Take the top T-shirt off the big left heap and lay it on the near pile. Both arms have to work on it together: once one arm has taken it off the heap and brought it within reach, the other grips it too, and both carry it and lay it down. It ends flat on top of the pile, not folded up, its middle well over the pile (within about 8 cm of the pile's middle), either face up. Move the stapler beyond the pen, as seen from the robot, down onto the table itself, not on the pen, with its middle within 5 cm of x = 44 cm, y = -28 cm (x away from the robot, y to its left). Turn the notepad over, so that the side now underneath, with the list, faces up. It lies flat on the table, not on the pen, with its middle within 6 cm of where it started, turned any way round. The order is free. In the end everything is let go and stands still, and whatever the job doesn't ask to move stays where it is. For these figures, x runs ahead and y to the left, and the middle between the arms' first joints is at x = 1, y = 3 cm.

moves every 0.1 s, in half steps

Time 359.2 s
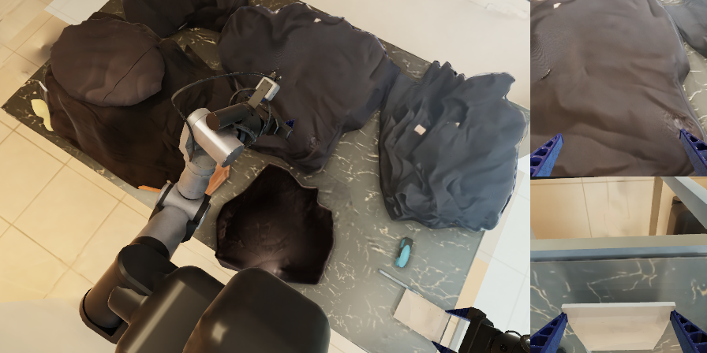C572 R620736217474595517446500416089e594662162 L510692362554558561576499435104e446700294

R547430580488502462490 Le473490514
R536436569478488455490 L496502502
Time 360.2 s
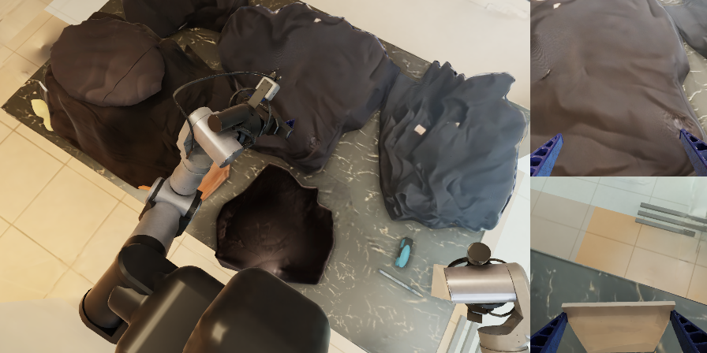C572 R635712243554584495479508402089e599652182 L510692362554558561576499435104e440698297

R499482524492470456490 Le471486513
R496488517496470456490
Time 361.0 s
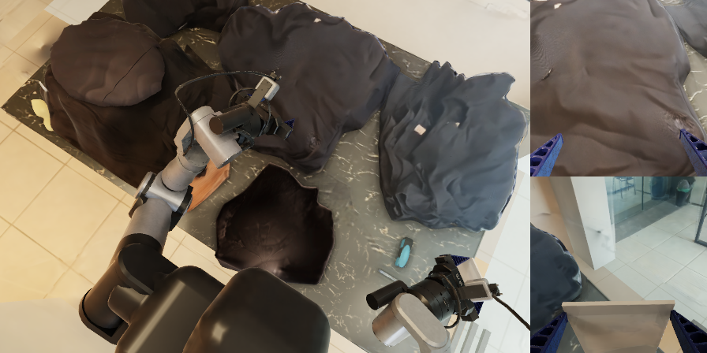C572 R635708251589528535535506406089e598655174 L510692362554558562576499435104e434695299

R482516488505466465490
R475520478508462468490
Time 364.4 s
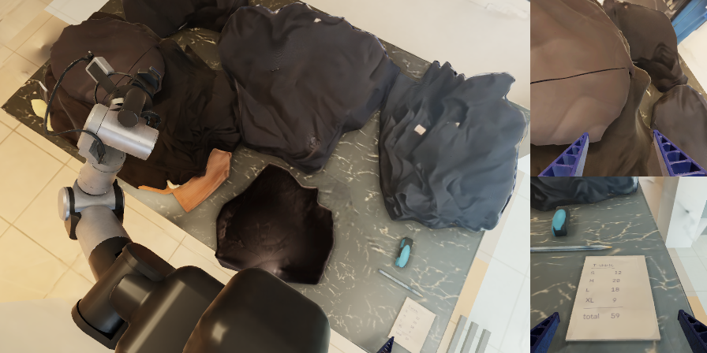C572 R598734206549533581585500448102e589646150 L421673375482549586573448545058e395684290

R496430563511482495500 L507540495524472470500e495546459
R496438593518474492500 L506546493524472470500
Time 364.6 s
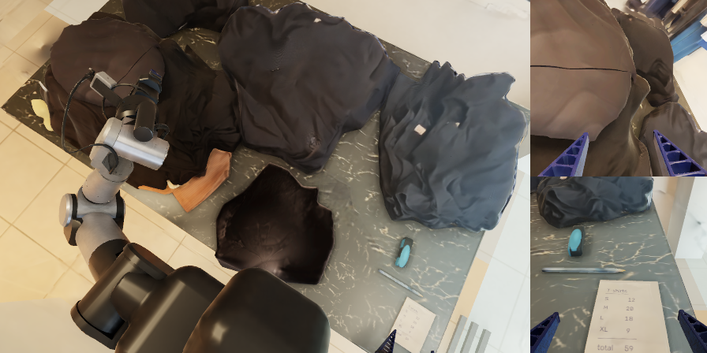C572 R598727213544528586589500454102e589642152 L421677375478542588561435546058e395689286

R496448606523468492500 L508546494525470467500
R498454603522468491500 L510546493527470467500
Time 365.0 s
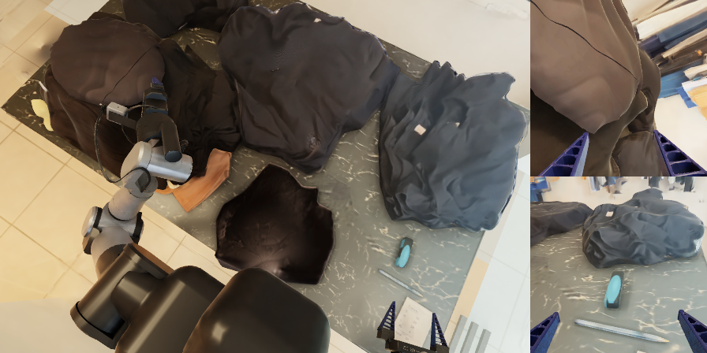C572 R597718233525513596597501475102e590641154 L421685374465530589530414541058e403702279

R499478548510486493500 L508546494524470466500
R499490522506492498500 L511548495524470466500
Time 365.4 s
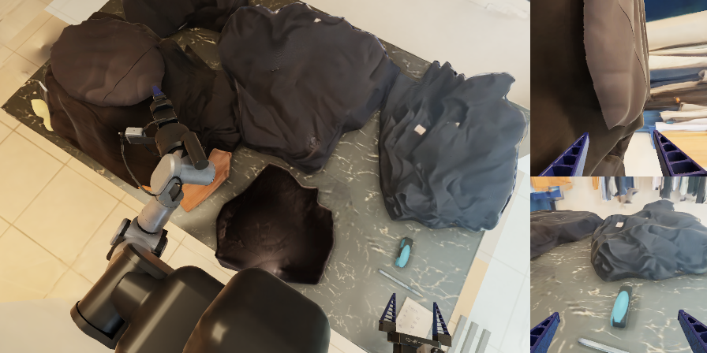C572 R597716238521509597598500479102e591641155 L422693373451523584499403525057e417712271

L510544498523472468495
L508532499517480478500
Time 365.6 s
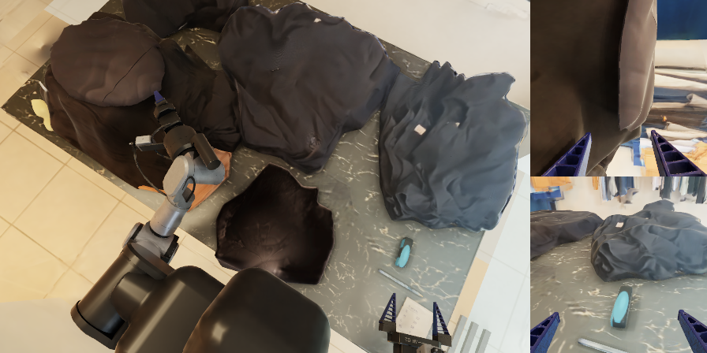C572 R597716238521509597598500479102e591641155 L422697373446521581487402516054e423715269

L508526499511486485500
L502512499505492491500
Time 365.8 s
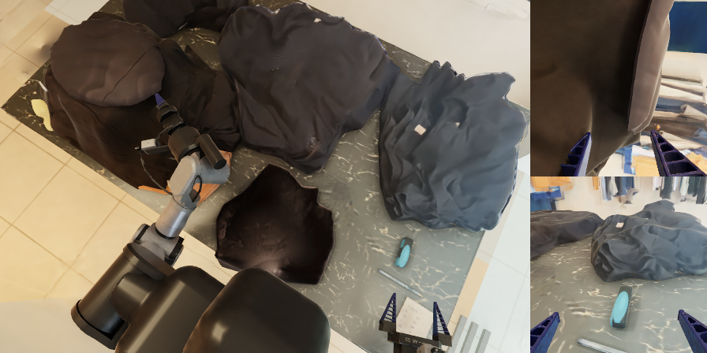C572 R597716238521509597598500479102e591641155 L423699373443521580481403512053e426716269

L504506500e494496507
Le490496507
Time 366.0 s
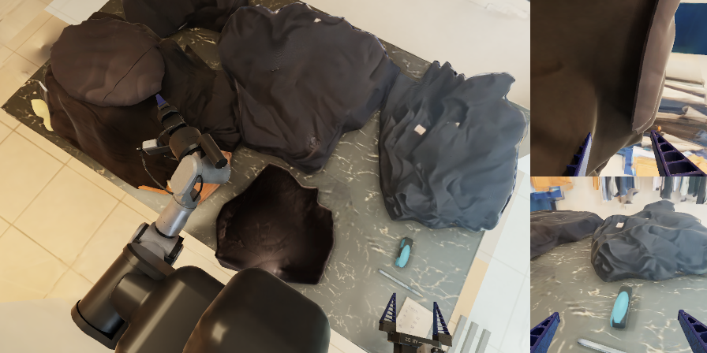C572 R597716238521509597598500479102e591641155 L423700373443522579481403513053e426715269

hold
hold
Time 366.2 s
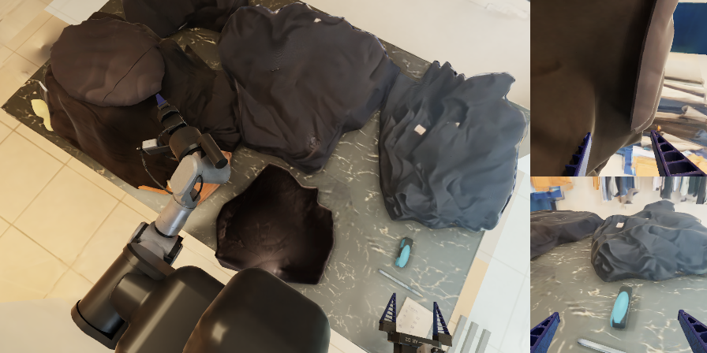C572 R597716238520509597598500479102e591641155 L423699373443521579481403512053e425715270

hold
L490496513
L481490526
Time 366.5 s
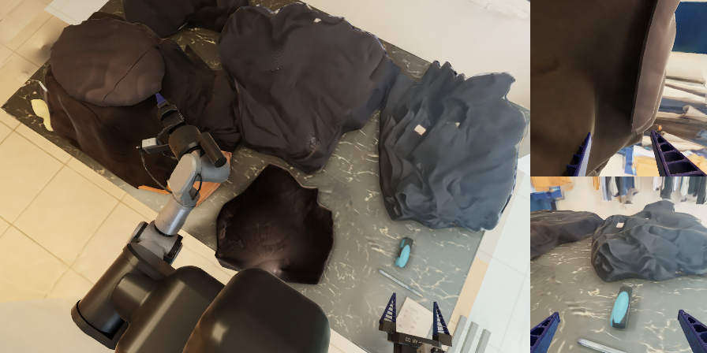C572 R597716238520509597598500479102e591641155 L422699374443522580480403513053e425715271

L472482536
L471482539
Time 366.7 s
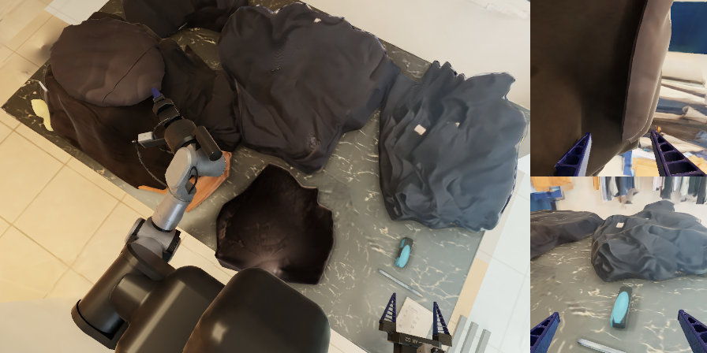C572 R597716238520509597598500479102e591641155 L419698378443522580480403513053e424713273

L473484533
L475486528
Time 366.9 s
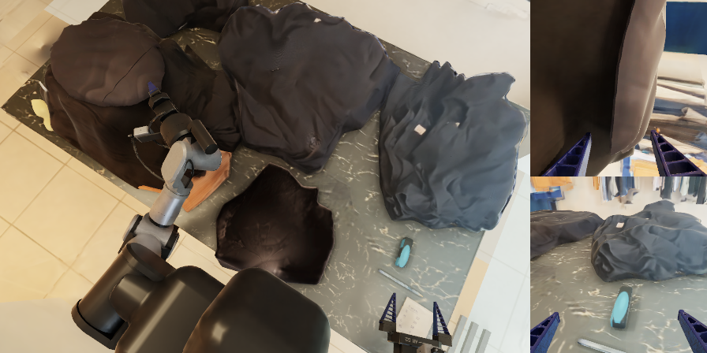C572 R597716238520509597598500479102e591641155 L417696381443522579480403513053e423712275

L487492516501500502460
L495496504501500502460
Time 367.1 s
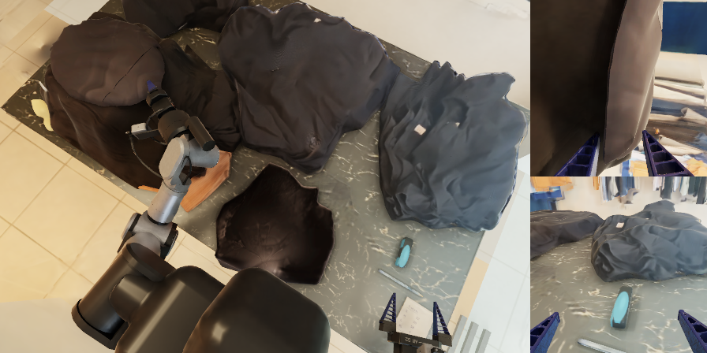C572 R597716238520509597598500479102e591641155 L416696383443521580481403513030e422712276

L498498501500500500462
L498498501500500500481
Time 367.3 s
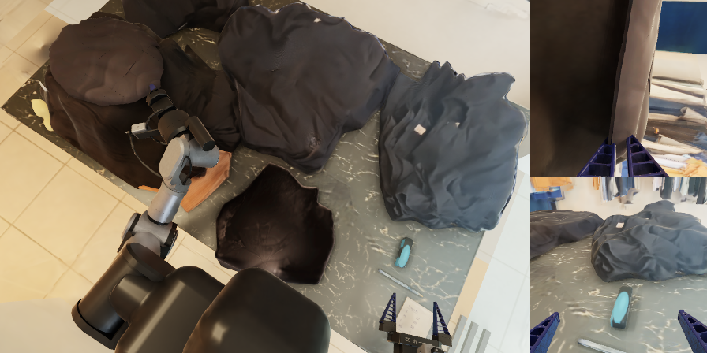C572 R597716238520509597598500479102e591641155 L416695383443521580481403512011e422712276

L498500501500500500490
L498502501500500500491
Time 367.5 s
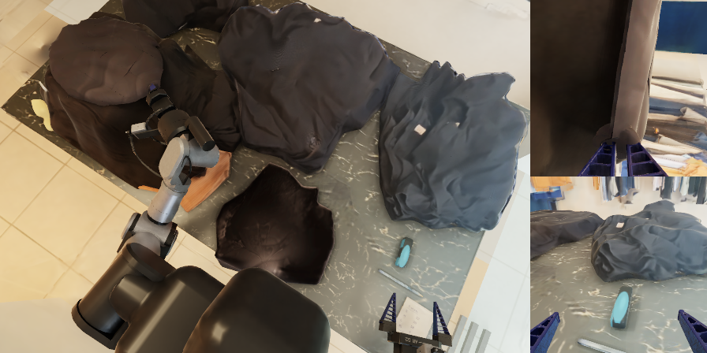C572 R597716238520509597598500479102e591641155 L416695383443521580481403512011e422712277

L498502501500500500491
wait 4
L501476502500504500491
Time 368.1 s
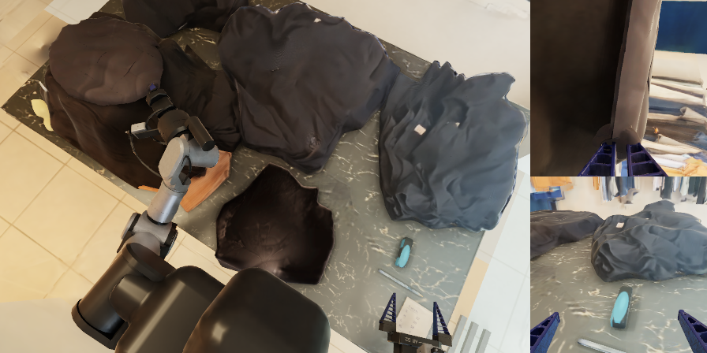C572 R597716238520509597598500479102e591641155 L416695383444521580481403513010e422711277

L502450504500510500491
L502404510504516500491
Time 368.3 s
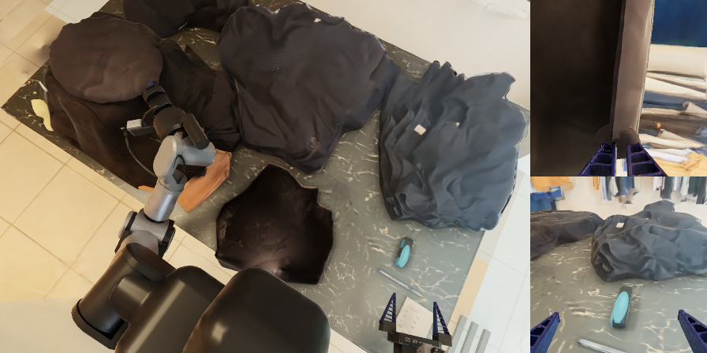C572 R597716238520509597598500479102e591641155 L416690384448523582482403515010e420710279

L503376512507520501491
L503360512510522502492
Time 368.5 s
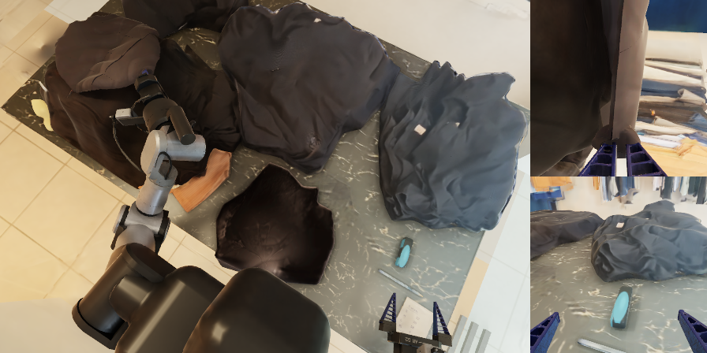C572 R597716238520509597598500479102e591641155 L416678385454521586484403516010e417706283

L505360511507524501492
L516358506507528501492
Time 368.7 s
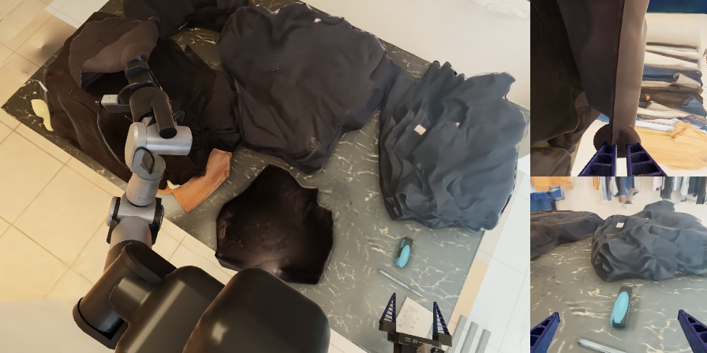C572 R597716238520509597598500479102e591641155 L418665386463521591486402517010e415700289

L525360502507532501492e501446558
L547372493507540501492e509448551
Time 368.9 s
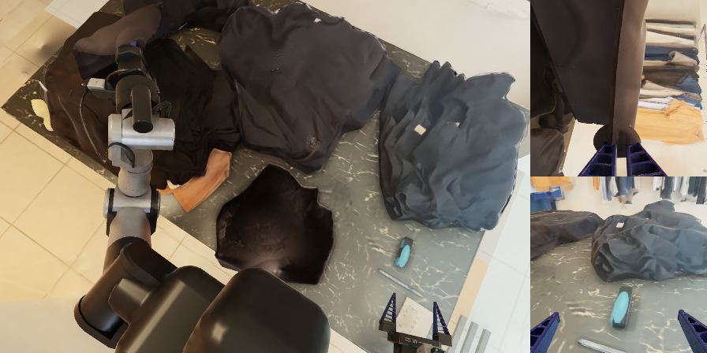C572 R597716238520509597598500479102e591641155 L422652387476520595490402518010e414695295

L567380484508546499492
L583402475508548499492
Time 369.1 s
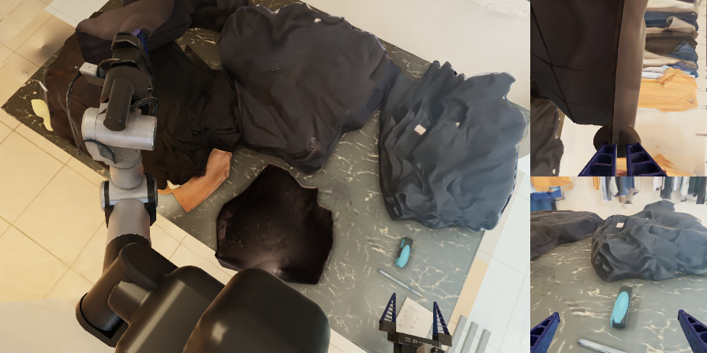C572 R597716238520509597598500479102e591641155 L430642385494519598493402518010e414689299

L591420470506550499492
R482494514503496501500 L599440462504550498492
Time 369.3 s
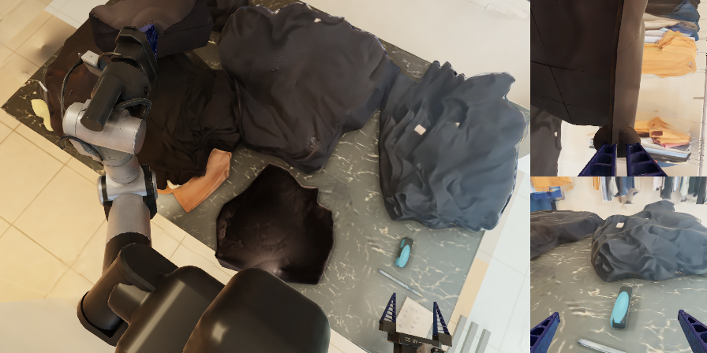C572 R597716238520509598598500480102e591642155 L441636381513518597496402519010e415685302

R464488528507492501500 L602450459504550498492
R440474552513484501496 L603460451502552499492e493470514
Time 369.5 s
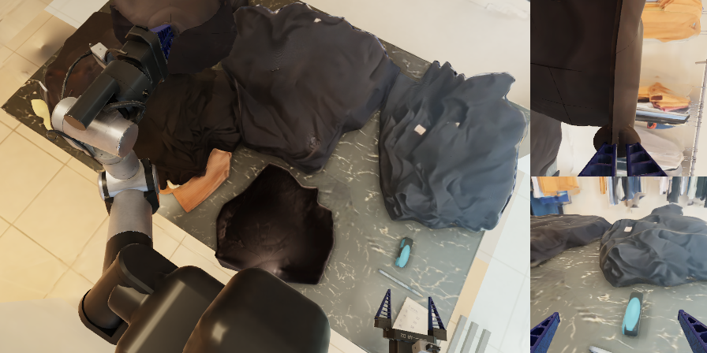C572 R592714242516506599599501484102e591643155 L453632376533518593500402519010e416682304

R424468565516478502500 L596462446502550499492e485470511
R414462574519476503493 L590468435502550499492
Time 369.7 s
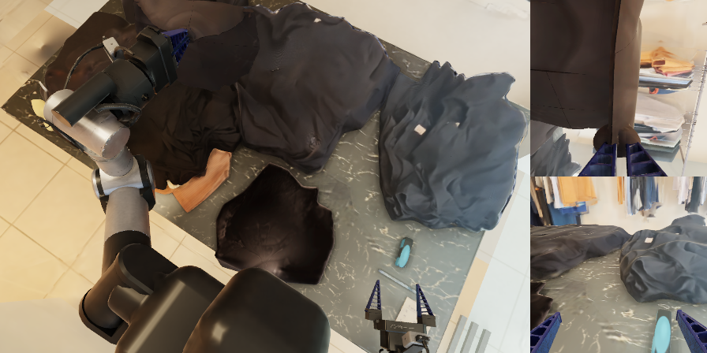C572 R583711249507500600600502493099e592646156 L463629370550519585504402520010e415679305

R412462575519476503495 L590472426502552499492
R410462575519476503494 L583476419500550500492e492478508
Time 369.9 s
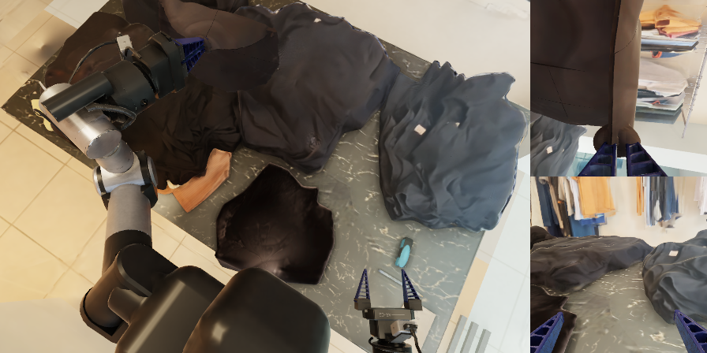C572 R574707257498494600600503502095e593651158 L473627361566519573508402519010e415678306

R410462575520476500500 L582484413498552501492e485478504
R410460575520476500494 L574490408499550503492
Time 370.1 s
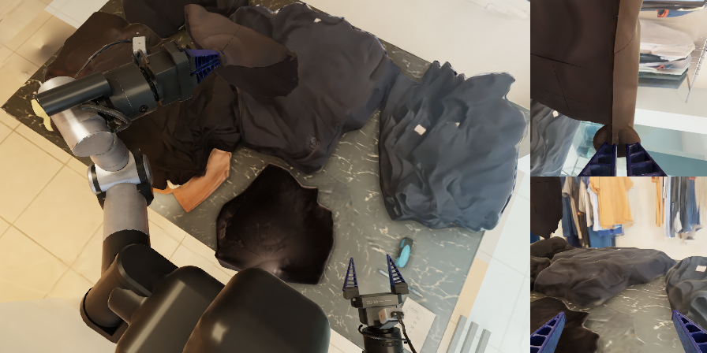C572 R567705263492489599600503509092e594655160 L480627354576520562511402518010e414676306

R412460575519476503495 L573494401498550501492
R411460573519476503494 L573492397498552501492
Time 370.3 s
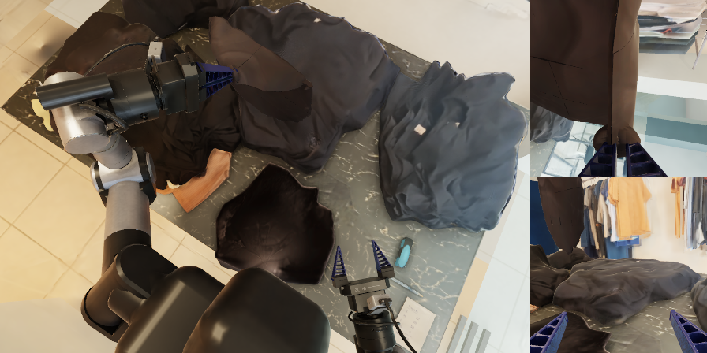C572 R555700273481480596598503520088e594663165 L489627340588522542516403517010e416674308

R411462573520476500500 L572494395499552503492e501482506
R419464570520476500494 L569492401499548503492e496480506
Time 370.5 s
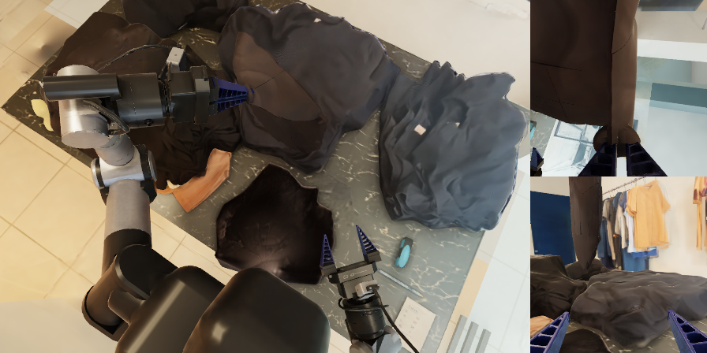C572 R545696280472474592596502529084e595670171 L497626329594523524520403514010e417673309

R425466565518478501500 L564500410497544503492
R447476549511486500500e492542543 L549496431498534501492
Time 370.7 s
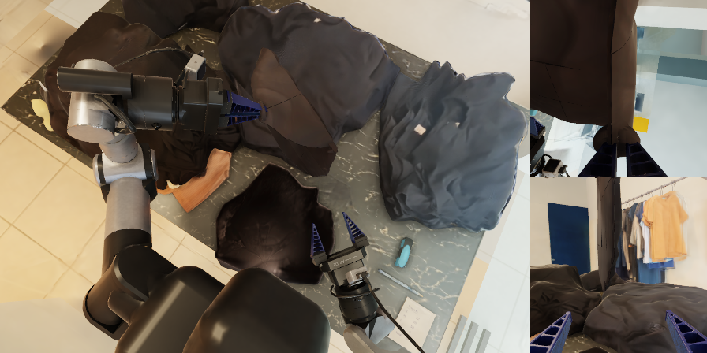C572 R538693287466469589593501536082e594675176 L503627320596525509524404512009e419671310

R464484533507490501500 L533494451500524500492
R485494515 L518494475502512499492e498492501
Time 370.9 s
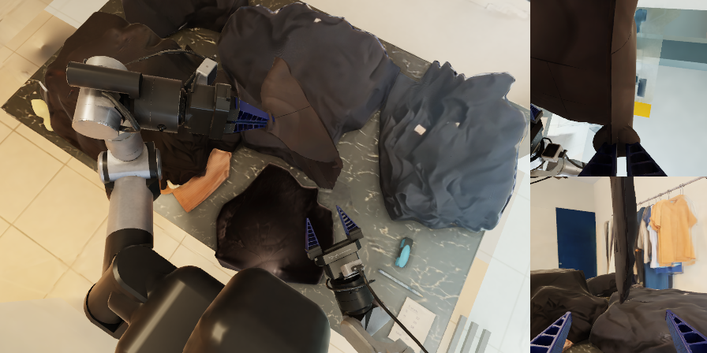C572 R535692289463466587592501539081e593677179 L505626316597525502525404511009e421671310

R498498505 L508494492e488496498
hold
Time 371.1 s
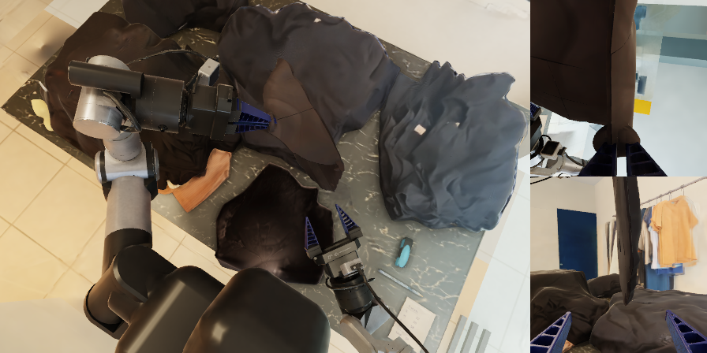C572 R535692290463466587592500539081e593678179 L506626315597525501525404511009e420670310

hold
hold
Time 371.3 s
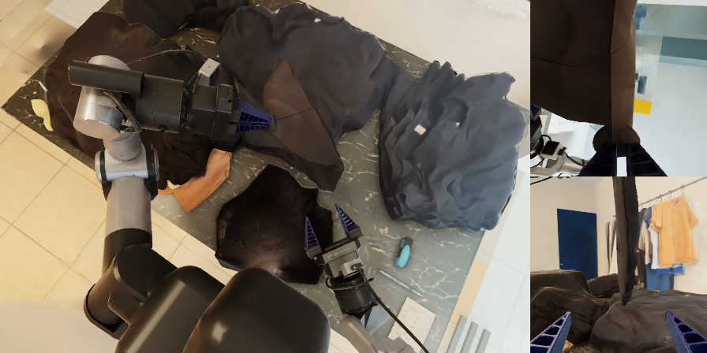C572 R535692290463466587592500539081e593678179 L506626315597525501525404511009e420670310

hold
hold
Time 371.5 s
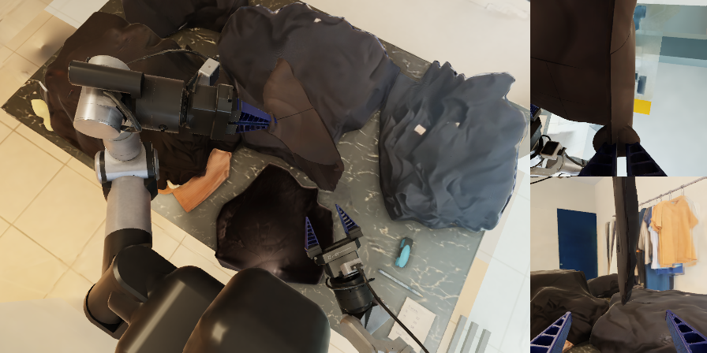C572 R535692290463466587592500539081e593678180 L506626315597525502525404510009e420670310

hold
R492500521500500500492
R483500542500500500492
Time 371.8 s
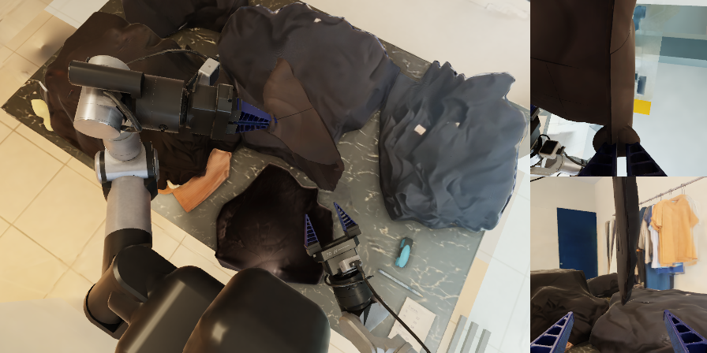C572 R534692293463467587592501539076e593679182 L506626316597525502524404510009e420670310

R476498565502500499483
R474500581502502499487
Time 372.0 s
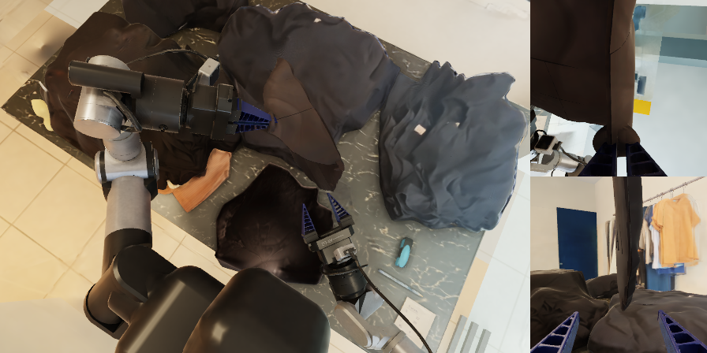C572 R531692300463466587592500539066e591683187 L506626316597525502524404510009e420670310

R472498586502502499482
R473498584500500500487
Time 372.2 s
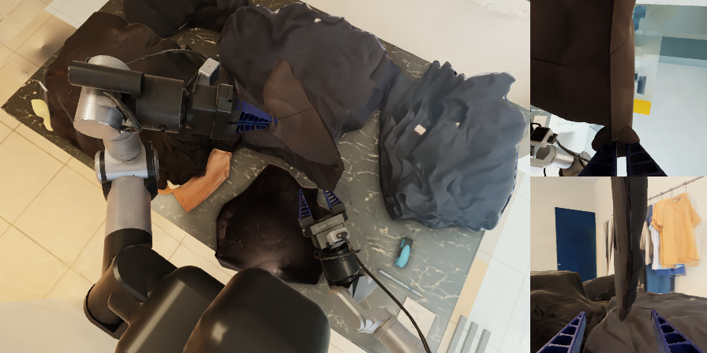C572 R528692309463466587592500539054e588687194 L506626315597525502524404510009e420670310

R479498563500500500488
R485498546501500497493
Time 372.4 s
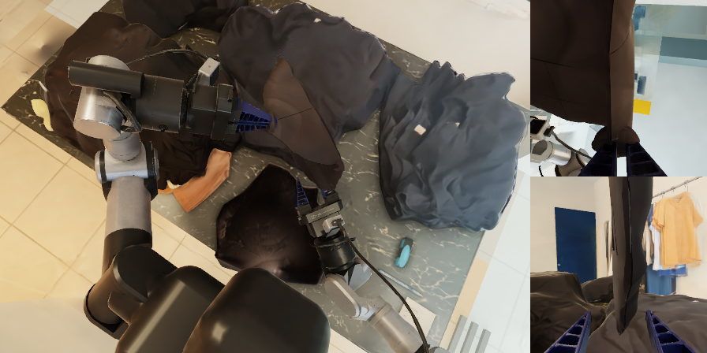C572 R526692315463466587592500539047e587689199 L506626315597525502524404510009e420670310

R493502525499500498460
R499500509500502500460
